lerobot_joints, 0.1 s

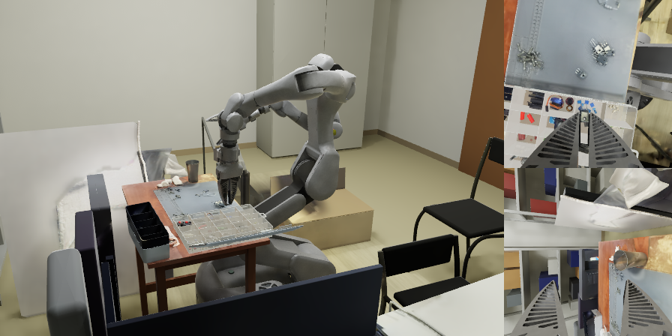R joints -128 17 10 -168 96 -20 -56, 431 -244 241, 93 1 -38, -38 -3 -93, 119. L joints -28 46 126 -105 -55 54 -40, 496 201 79, 3 -6 -100, -98 -22 -1, 14. Camera 949 1755 809, -32 -88 -34, -94 34 0
{"right_j1.pos": -127.6, "right_j2.pos": 16.8, "right_j3.pos": 10.2, "right_j4.pos": -167.7, "right_j5.pos": 95.8, "right_j6.pos": -20.0, "right_j7.pos": -55.9, "right_grip.pos": 99, "left_j1.pos": -27.7, "left_j2.pos": 45.5, "left_j3.pos": 126.1, "left_j4.pos": -105.4, "left_j5.pos": -55.2, "left_j6.pos": 53.7, "left_j7.pos": -40.1, "left_grip.pos": 11}

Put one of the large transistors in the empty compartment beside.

{"right_j1.pos": -127.6, "right_j2.pos": 16.8, "right_j3.pos": 10.2, "right_j4.pos": -167.7, "right_j5.pos": 95.8, "right_j6.pos": -20.0, "right_j7.pos": -55.9, "right_grip.pos": 99, "left_j1.pos": -32.8, "left_j2.pos": 50.8, "left_j3.pos": 133.5, "left_j4.pos": -106.3, "left_j5.pos": -45.7, "left_j6.pos": 46.5, "left_j7.pos": -47.9, "left_grip.pos": 5}
